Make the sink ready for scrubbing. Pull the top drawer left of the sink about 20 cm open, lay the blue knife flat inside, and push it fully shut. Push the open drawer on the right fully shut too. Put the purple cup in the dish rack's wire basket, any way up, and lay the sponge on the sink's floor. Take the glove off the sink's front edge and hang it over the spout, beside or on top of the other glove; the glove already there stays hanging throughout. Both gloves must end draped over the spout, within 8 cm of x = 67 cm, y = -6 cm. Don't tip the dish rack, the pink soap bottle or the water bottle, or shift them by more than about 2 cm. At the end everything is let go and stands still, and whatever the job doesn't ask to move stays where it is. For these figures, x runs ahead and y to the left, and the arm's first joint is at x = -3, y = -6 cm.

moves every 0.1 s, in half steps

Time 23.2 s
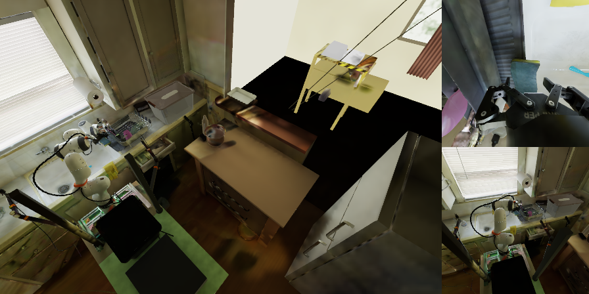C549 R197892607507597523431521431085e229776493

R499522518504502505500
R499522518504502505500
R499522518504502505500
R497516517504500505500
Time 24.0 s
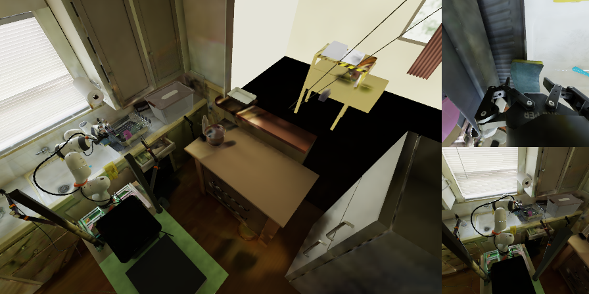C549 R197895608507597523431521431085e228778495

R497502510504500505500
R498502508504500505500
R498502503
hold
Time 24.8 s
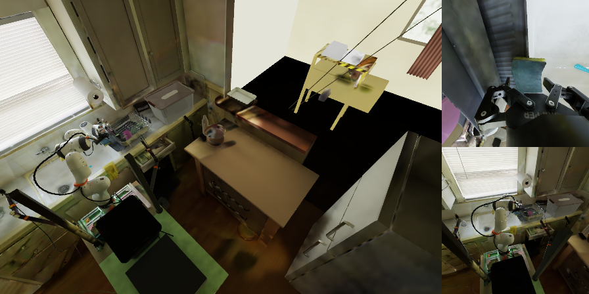C549 R196895610505597525430521432085e228779495

R501500494
R503500495
R502500497
R502498497
R501496498
R501496498
R501496498
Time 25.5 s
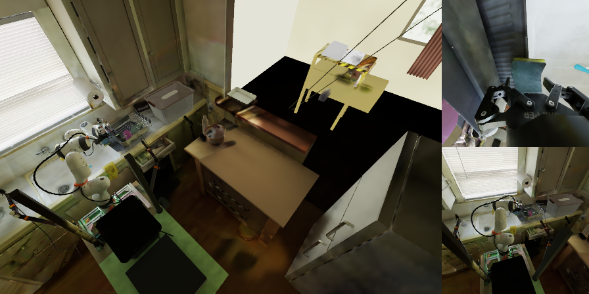C549 R196896610505597524430521432085e228779495

R501496498
R501496498
R501496498
hold
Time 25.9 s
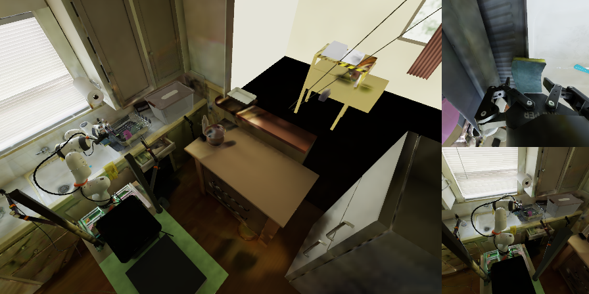C549 R196896610505597525430521432085e228779495

hold
hold
hold
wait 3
R500500500500500500460
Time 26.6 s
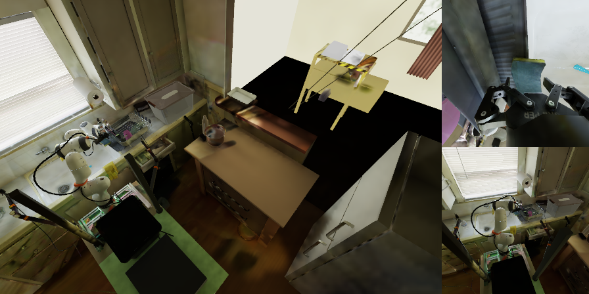C549 R196895610505597525430521431085e228778495

R500500500500500500460
R500500500500500500460
R500500500500500500460
R500500500500500500460
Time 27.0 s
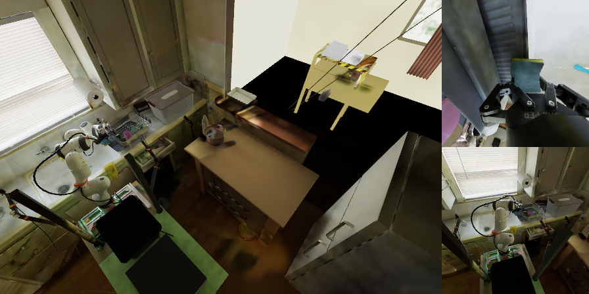C549 R196895610505597525430521431062e228778495

R500500500500500500460
R500500500500500500460
R500500500500500500460
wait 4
R496484491497498501490
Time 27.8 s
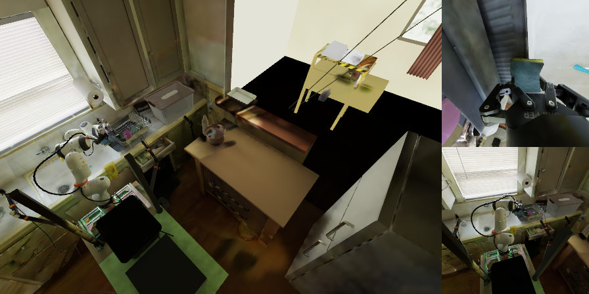C549 R196895610505597525430521431062e229778495

R492466483497496501490
R482456468497494501490
R474454454496492500490
R462468435496490500490
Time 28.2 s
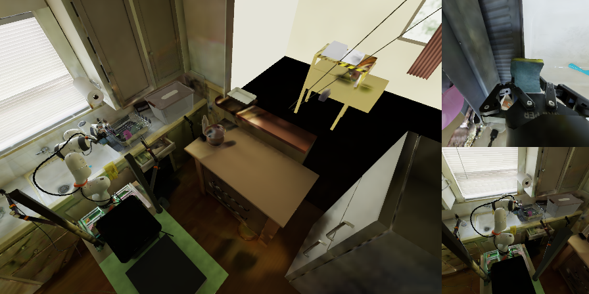C549 R194891608503597525432520430062e229776493

R452486421496488500490
R441504405494488499490
R431514397494486499490
R433526406496486500490
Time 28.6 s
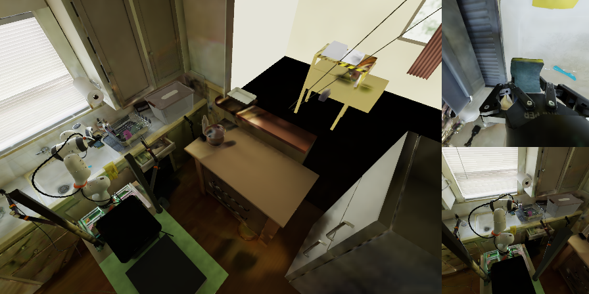C549 R183890594500598521438517424062e229772487

R439536416498486499490
R452556440500488500490
R462572458500488500490
R475598483502486501490
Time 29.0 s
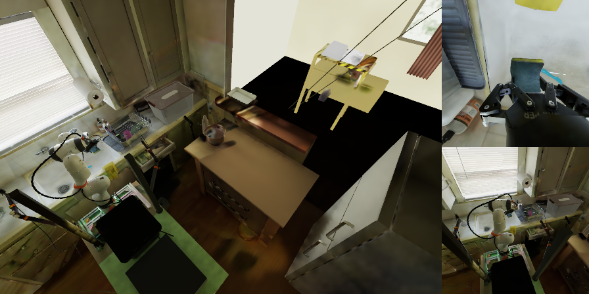C549 R175898583497598519444514419062e227772486

R482622503500484500490
R488648520499480502490
R488668530499478502490
R486670538498480503490
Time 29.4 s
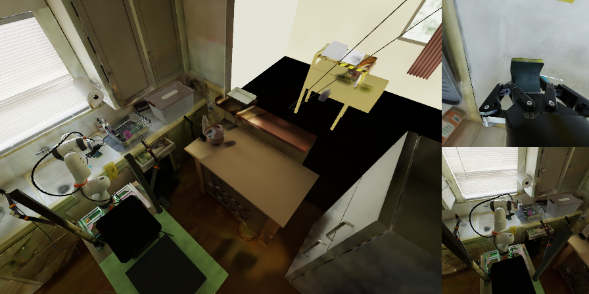C549 R175917581495598518452513413062e224779493

R481664542498480503490
R479646541498486503490
R479632539501492503490
R479612534
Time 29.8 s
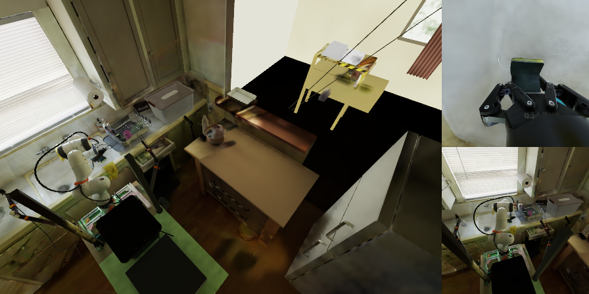C549 R175937583493599515458511410062e221791504

R480596530
R482576526
R484562526
R485542524
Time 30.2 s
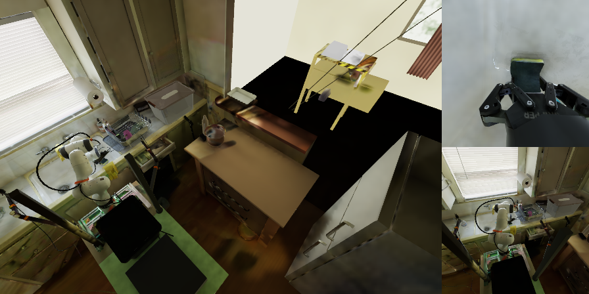C549 R174946584493599515458511410062e219798508

R486528522
R488520520503500499523
R489516519503500499523
R491514515503500499523
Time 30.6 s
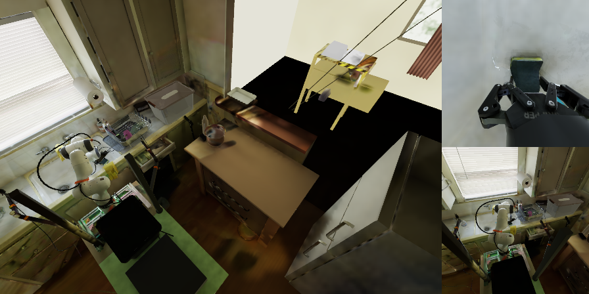C549 R173948586492598516458511410072e218801510

R494512510501500498517
R499508506501500498508
R502504504
R504500500
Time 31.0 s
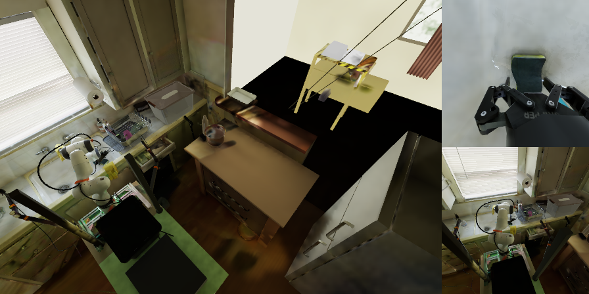C549 R172950587492598516458512410085e217803510

R505498499
R504496498
R502496497
R502496497
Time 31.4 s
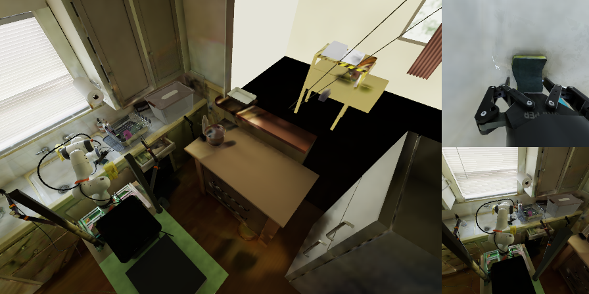C549 R172950587493598517459512410085e217803510

R502496497
R502496497
R502496497
R502496497
